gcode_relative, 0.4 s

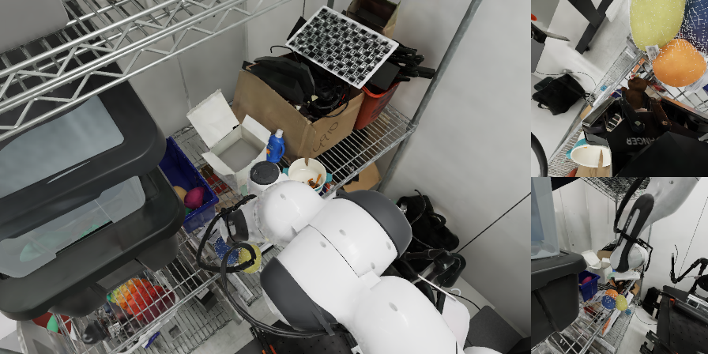R 603 -58 24, 9 -8 -99, 71 71 1, 39. Camera 181 236 1098, 44 -30 -85, -56 -83 1

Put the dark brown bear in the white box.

G91 G1 X-2.1 Y2.6 Z65.9 A0.0 B0.0 C0.0 S9.9
